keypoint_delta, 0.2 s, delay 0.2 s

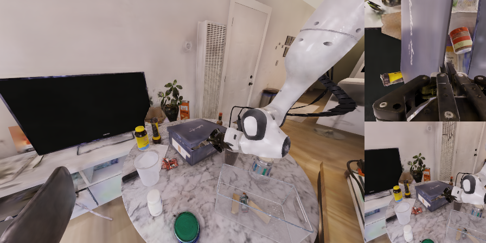R 140 385 538, -54 41 74, 24 91 -34, 6. Camera 527, -1 44 90, 100 3 0

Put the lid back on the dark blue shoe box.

R504501495504515495502503498
